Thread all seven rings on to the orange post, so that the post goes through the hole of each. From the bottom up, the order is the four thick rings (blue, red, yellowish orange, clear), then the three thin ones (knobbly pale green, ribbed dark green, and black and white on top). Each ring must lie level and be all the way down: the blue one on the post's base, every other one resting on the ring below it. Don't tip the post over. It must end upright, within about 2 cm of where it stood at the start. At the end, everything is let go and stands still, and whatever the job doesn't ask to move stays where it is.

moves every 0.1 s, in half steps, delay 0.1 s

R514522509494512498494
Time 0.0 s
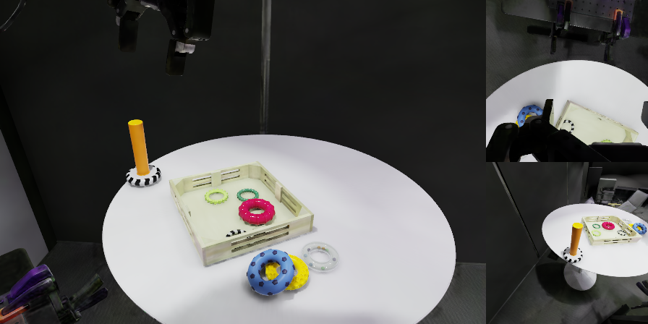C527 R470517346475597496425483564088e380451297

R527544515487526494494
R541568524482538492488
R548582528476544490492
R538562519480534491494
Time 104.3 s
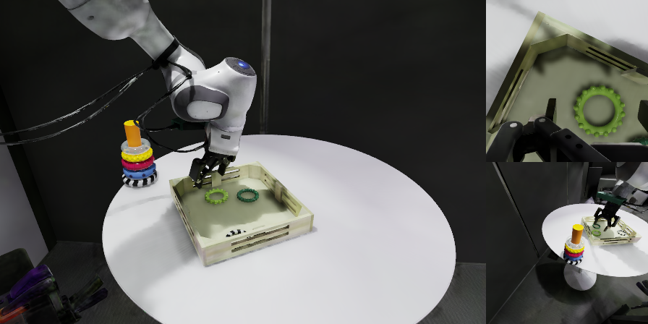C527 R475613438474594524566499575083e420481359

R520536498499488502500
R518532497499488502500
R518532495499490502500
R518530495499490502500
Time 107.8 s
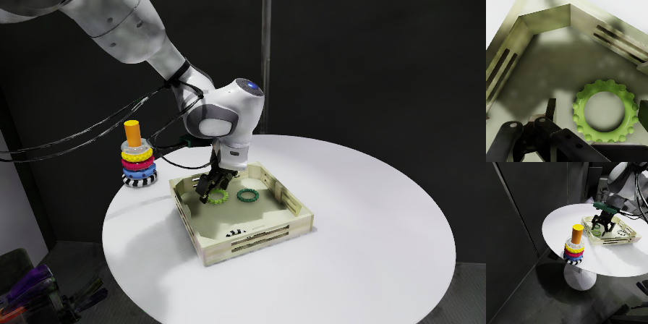C527 R476624438470594519560503580083e424491363

R511508512504502495500
R510508509
R506506506
R505504504
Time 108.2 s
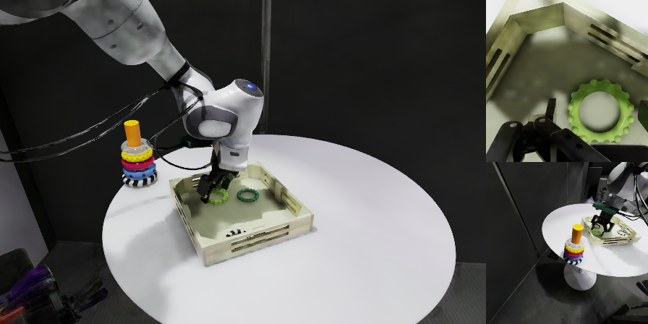C527 R477625439472594520561501580083e424491364

hold
hold
hold
hold
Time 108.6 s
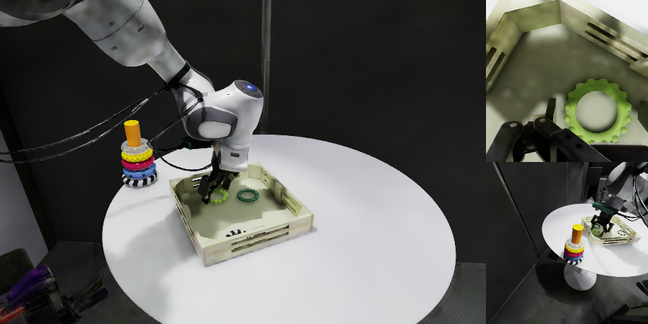C527 R478625439473594520560500580083e424492364

hold
R498500499500500500463
R498500499500500500463
R498500499500500500467
R498500499500500500477
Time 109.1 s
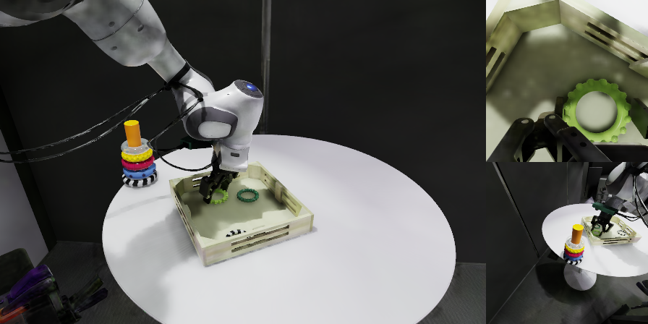C527 R478625440473594521560500580067e424492364

R499500497500500500481
R499500497500500500481
R499500497500500500481
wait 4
R496472499
R491442501
R469404511
R444372516
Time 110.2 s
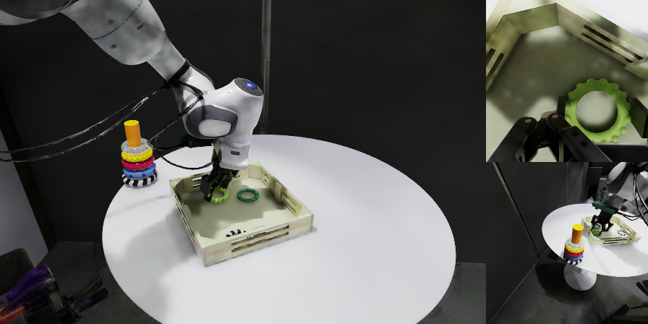C527 R478623441473594522560499580066e423490363

R415360517496500505490
R396358515494500506490
R388366510492500506490
R385376505490500505490
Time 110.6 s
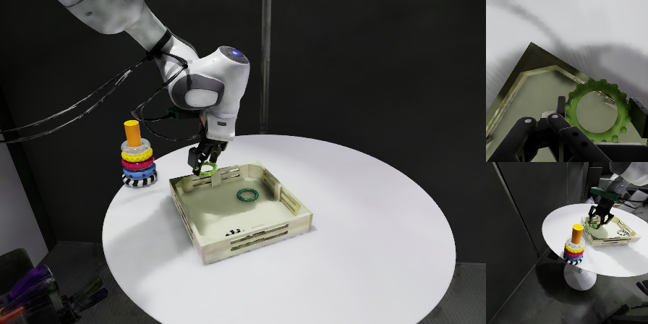C527 R469605449473593525559496581066e416481360

R383386504491500503490
R383392504489500503490
R380400507489500503490
R377404511491502503490
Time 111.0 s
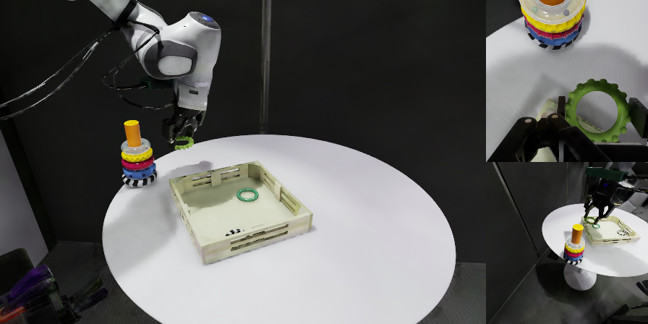C527 R452589456472592525558496582066e407471356

R386424507491502503490
R398440505491502503490
R412456499489502503490
R437470492489502501490
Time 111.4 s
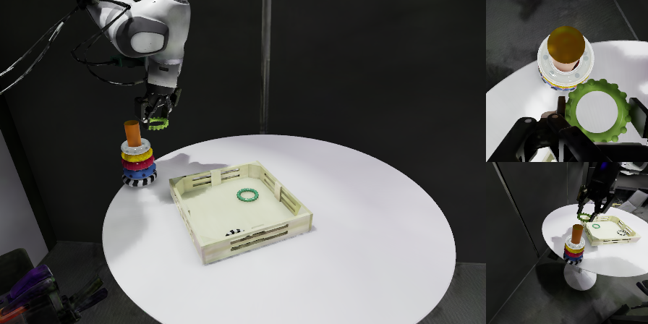C527 R435578462470592525557496582066e400466352

R448480492489502501490
R455488490489502501490
R459490491492502499490
R463492492492502499490
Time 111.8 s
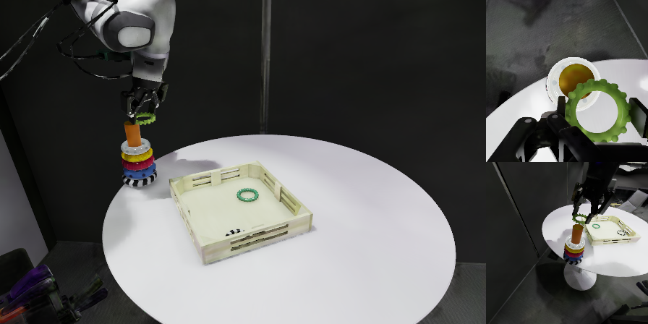C527 R426576464469592524557497582066e397465352

R469490492492504499490
R478490491492504498490
R482490490492504498490
R484490491492504498490
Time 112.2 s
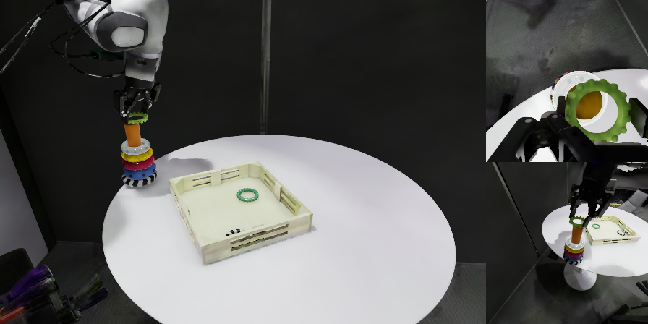C527 R421576466468592524556498583066e396465352

R483490493495504496490
R483490493495504496490
R490490493495504496490
R495490490495504496490
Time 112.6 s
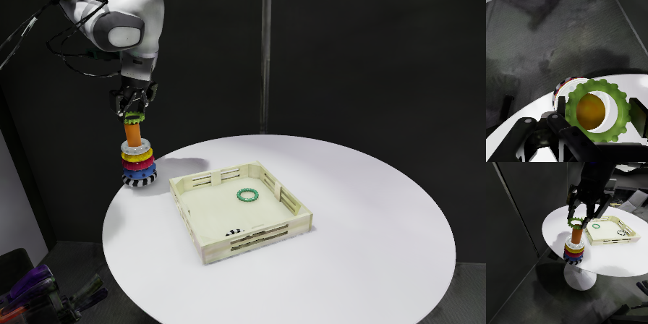C527 R418576467467592523556499583066e396465352

R500490487495506496490
R502490486495506496490
R502490486495506496490
R502492486495504496490
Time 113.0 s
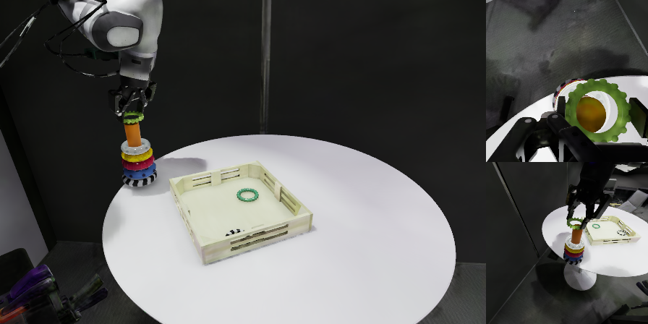C527 R418576467468592523556499583066e395465352

R502492488495504496490
R499494489
R498498493
hold
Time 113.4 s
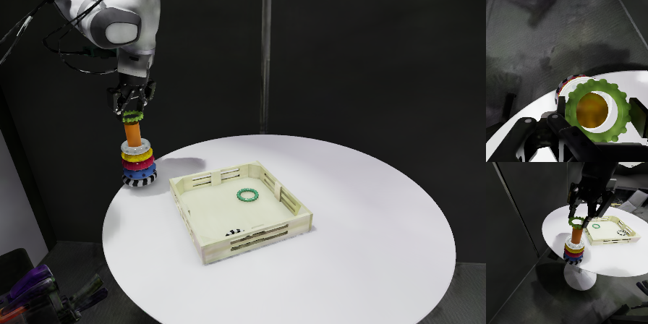C527 R418575465469593522558499582066e395464351

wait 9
R501506503
R502514501
R500524500
R500534500
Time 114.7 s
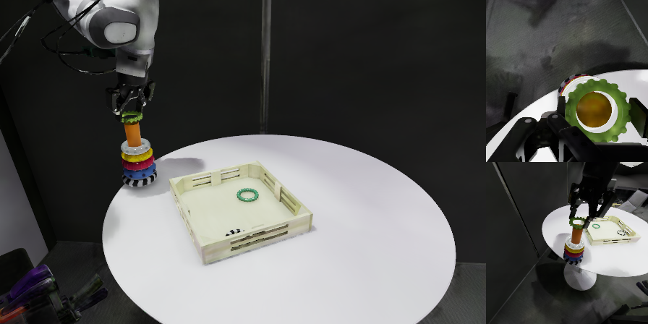C527 R418575465470593522558500582066e395464351

R499540502
R499542504
R498550506
R498552508
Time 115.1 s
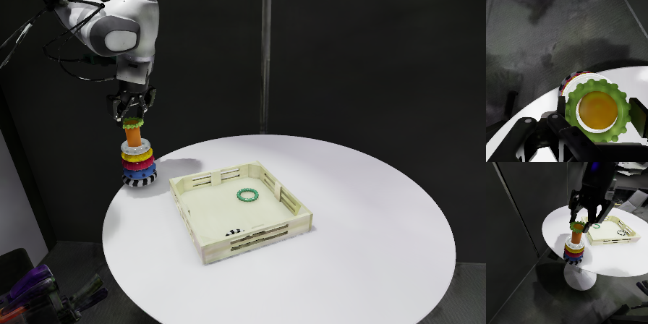C527 R418580464471593521559500581066e395465352

R496552507
R496548507503496503490
R496540507505496504490
R498532508505498504490
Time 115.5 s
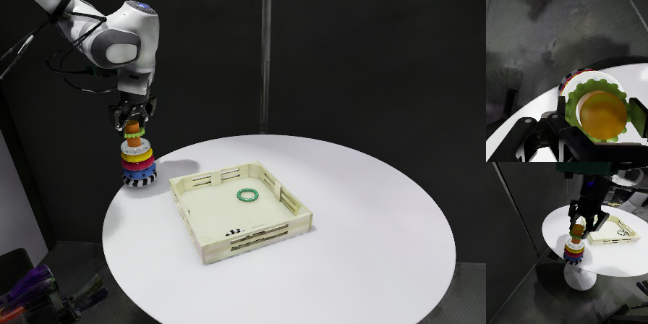C527 R418587464472594520558501581066e396468355

R498526508505498504490
R498524508505498504490
R496524507504498506490
R496524507504498506490
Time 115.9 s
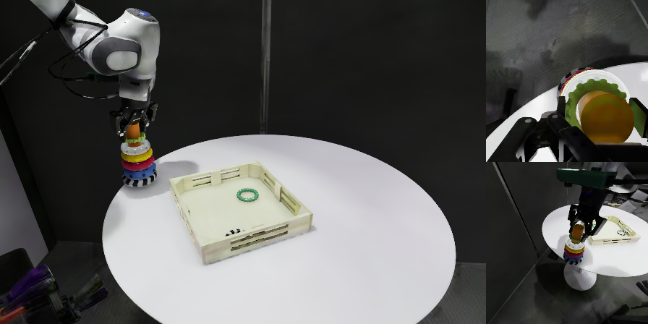C527 R418591464472594520559501581066e396469357

R498518508507498504490
R498512508507496504490
R498508508505496504490
R498506506505498504490
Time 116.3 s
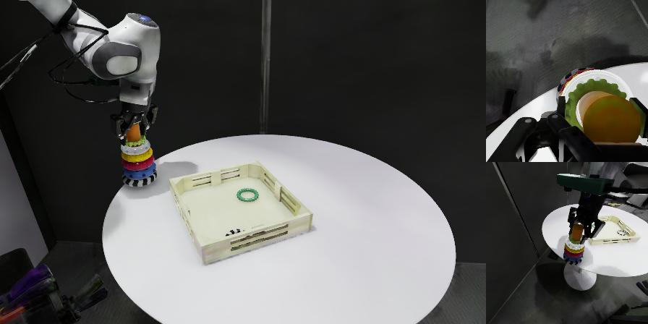C527 R417593464471594520558501581066e396470358

R498504506505498504490
R498504506505498504490
R499504504505498504490
R501504503
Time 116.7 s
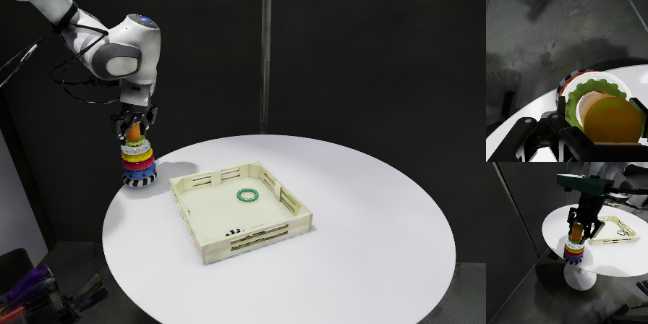C527 R417593465471593521558500581066e396470358

hold
hold
hold
hold
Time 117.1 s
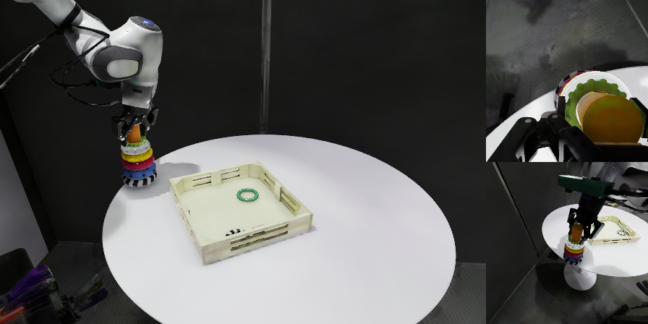C527 R417593465470593522558499582066e397470358

hold
hold
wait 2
R500498500498500499515
R500498500498500499515
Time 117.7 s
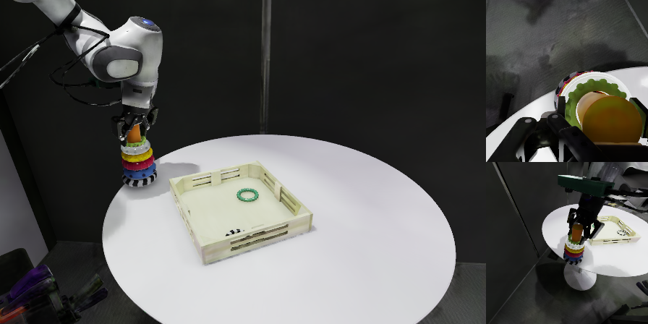C527 R417593465470593522558499582066e397470358

R500498500498500499515
R500498500498500499507
hold
hold
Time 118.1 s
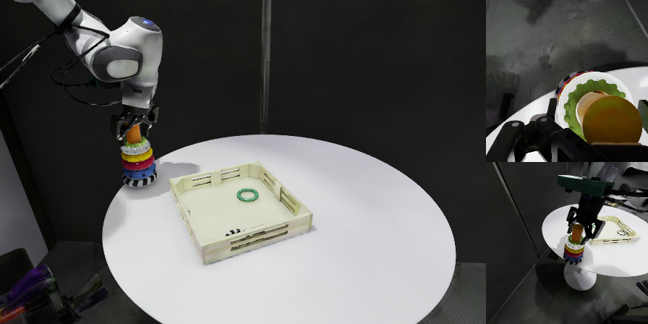C527 R417593465470593522557499582081e397470358

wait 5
R509472490
R520446483
R547442473497494497500
R569446463496488494500
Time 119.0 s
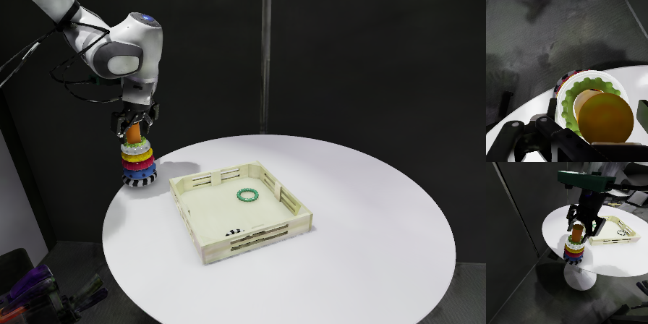C527 R419590465471593522557499582081e397469357

R585460458494484492500
R591488458494482492500
R592510462496480492500
R591526466496478492500
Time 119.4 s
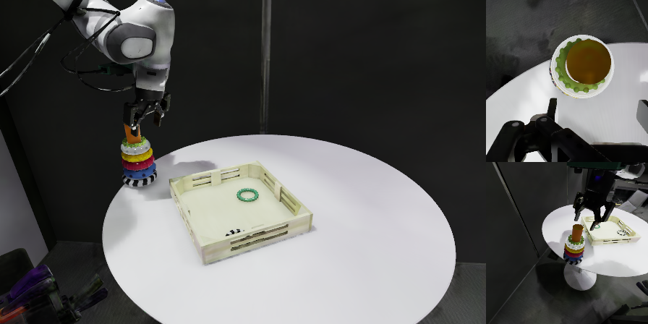C527 R431584460474595518553498585081e399467354

R566528477497480495500
R566536484497480495500
R570542485496480492500
R581548484496478492500
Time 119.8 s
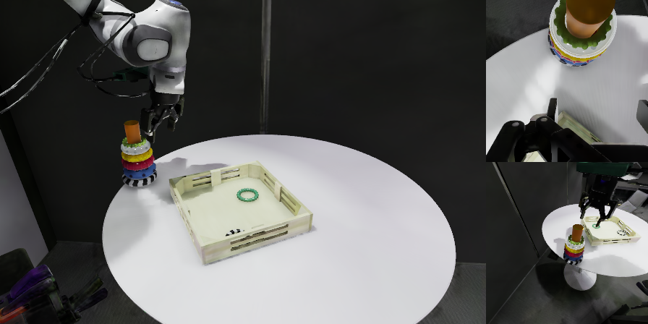C527 R442587455477596515547497588081e402469355

R565542487497480495500
R569544487497480495500
R574546486496480492500
R583550485496478492500
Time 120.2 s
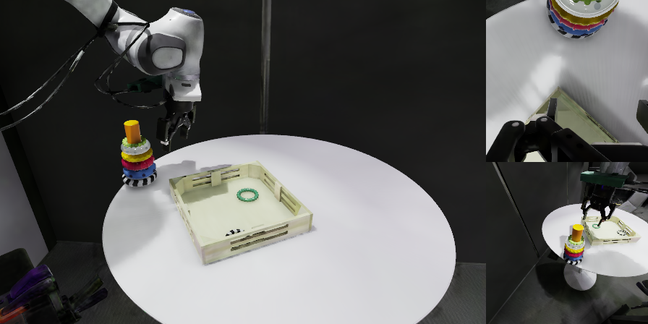C527 R452593453481597512540497591081e405472358

R566542490497480495500
R569544489498480493500
R574546486496478492500
R583550485497478491500
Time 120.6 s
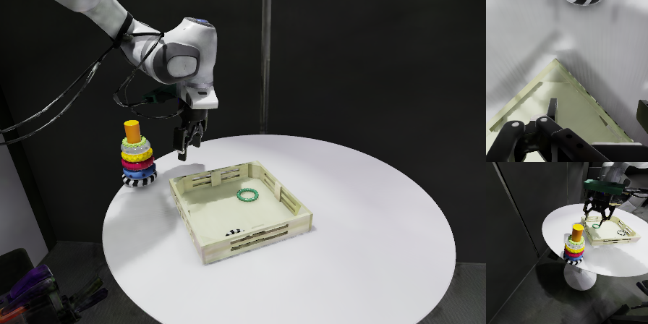C527 R462598450484598508534497594081e409477360

R568542491498482493500
R573546490498482493500
R577548489499480491500
R588552488497476491500
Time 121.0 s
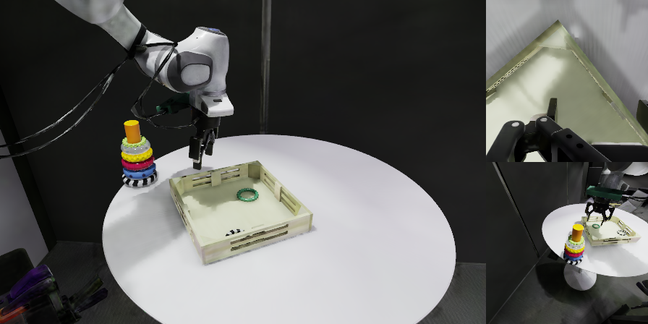C527 R471603447488599505527498596081e413481363

R572544492499480491500
R576548493499480491500
R580550492499480491500
R587552490499478489500
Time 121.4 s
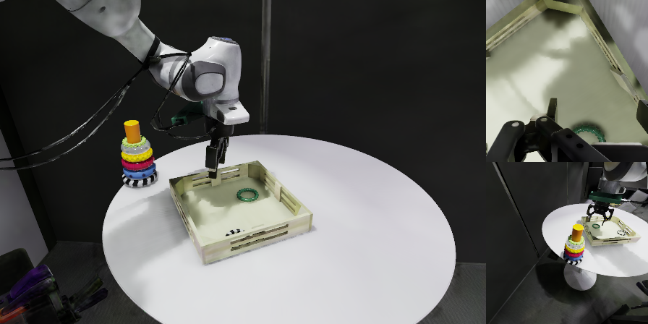C527 R481609444491600502520500598081e416486365

R576546493501480492500
R571544496501482492500
R561540499501484492500
R556536501501484492500
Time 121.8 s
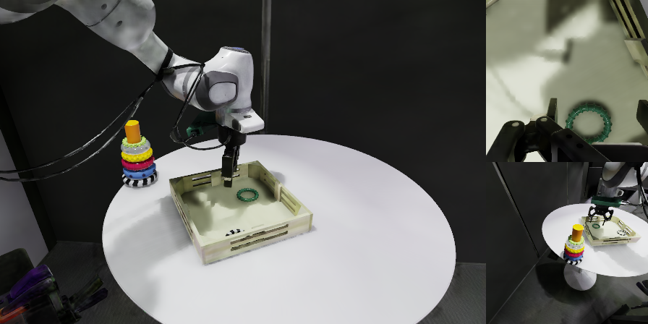C527 R490614441494600500514501599081e420491366

R552532502501484492500
R546528502502486492500
R541526503502488494500
R537524502502488494500
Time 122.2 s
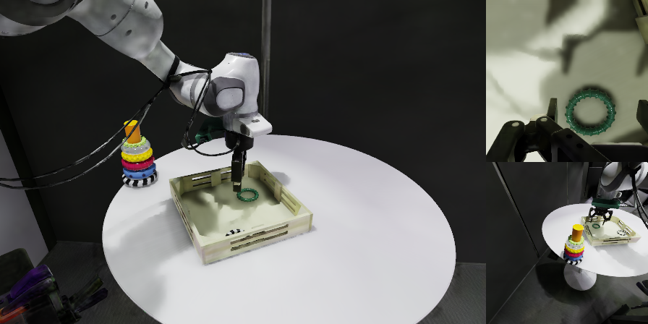C527 R496617440497600499510501600081e422495367

R535522503502488494500
R533522502502488494500
R533522502504490495500
R528520503503490497500
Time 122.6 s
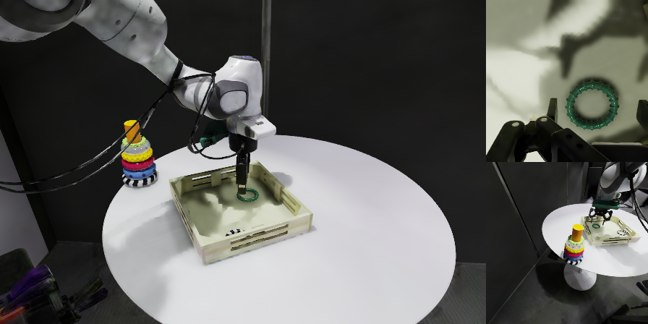C527 R499619440499600498508502600081e424497368

R525516502503492497500
R520514504503492497500
R515512505503492499500
R515512505503492499500
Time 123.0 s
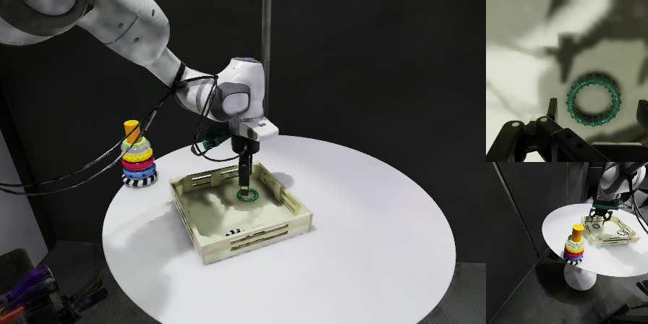C527 R500619440499600498507502600081e424498368

R513512504503492499500
R512512502503494499500
R508508502
R503504503
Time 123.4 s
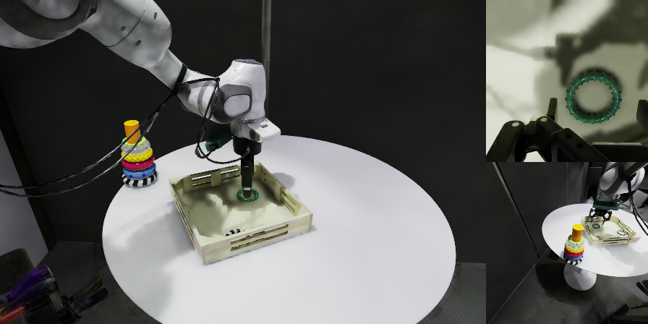C527 R502621440500600499504501600081e425499368

R499500504
R497498503
R497498503
R495498503
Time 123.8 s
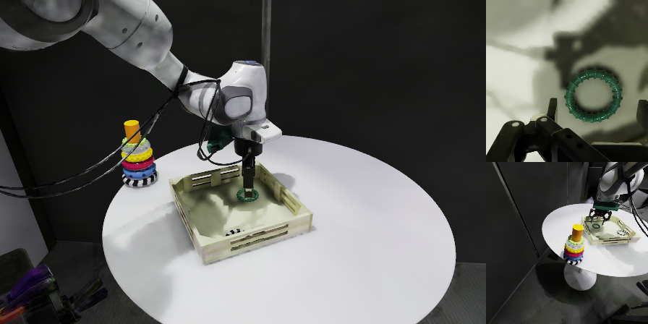C527 R502621440500600499503501600081e425500368

R496498501
R496500501
R496500501
R496500501
R496500501
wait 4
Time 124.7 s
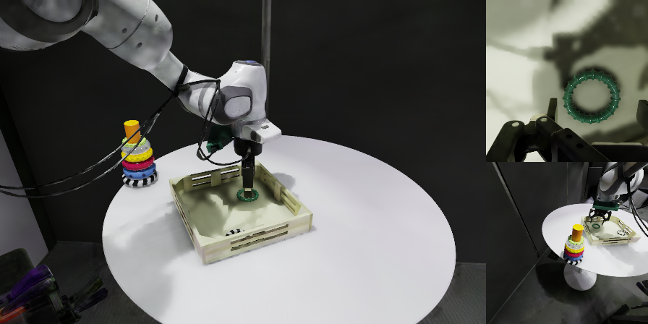C527 R502621440500600500504500600081e425500368

R499508497
R497514497
R497520495
R497524495
R497522495
R499522496
R499522497
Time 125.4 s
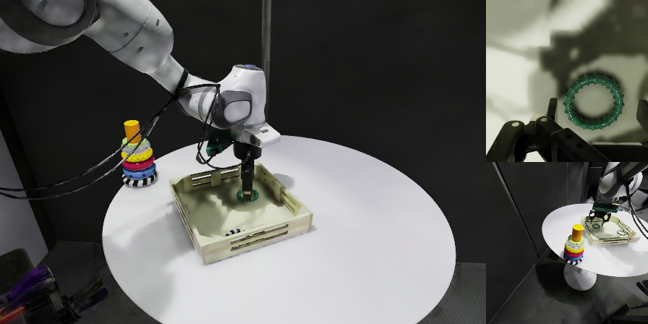C527 R502624440500600500504500600081e426501368

R501516498
R501512498
R501506498
R501504498
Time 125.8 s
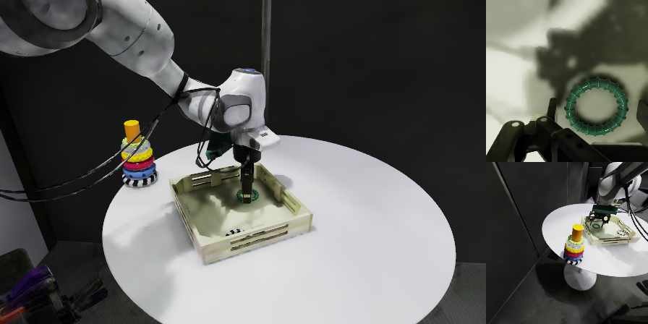C527 R501626440500600500504501600081e426502369

hold
hold
hold
hold
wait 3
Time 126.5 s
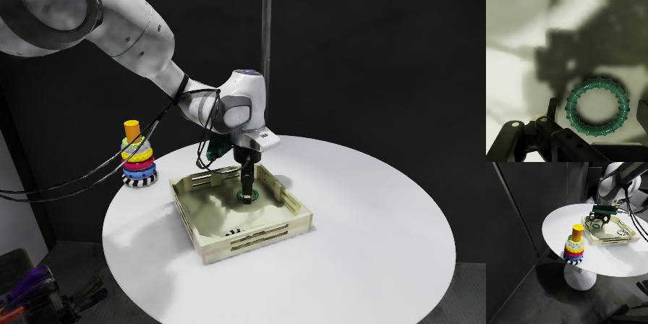C527 R502626440500600500504500600081e426502369

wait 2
R500498500500500500462
R500498500500500500462
R500498500500500500466
R500500500500500500476
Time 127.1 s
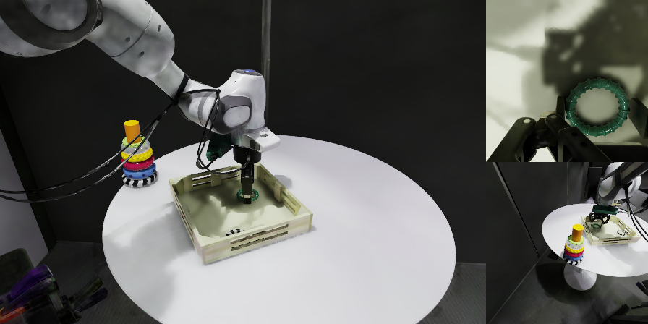C527 R502626440500600500504500600066e426502369

R499500497498500499478
R499500497498500499478
R499500497498500499478
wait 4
R494470500
R489440501
R459404510
R428376515497500501490
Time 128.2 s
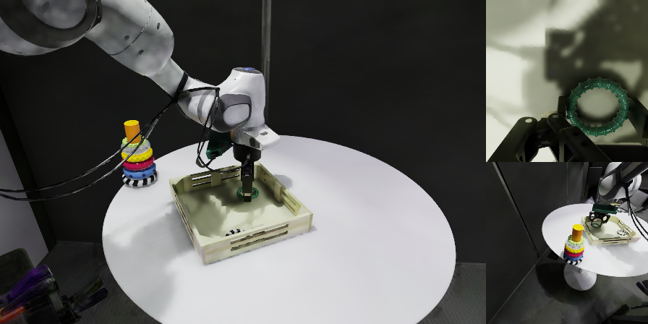C527 R501624441500600501503499600065e425500368

R394368516497500503490
R374370514
R364382511496502501490
R362392506494502500490
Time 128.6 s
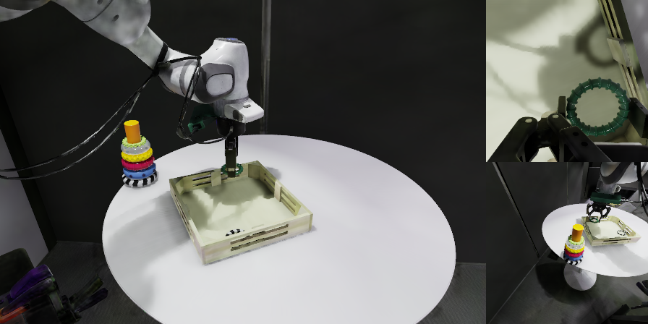C527 R488607448499600503501497600065e417489366

R362400504494502500490
R364402504494502500490
R382414500494502500490
R399424499494504498490
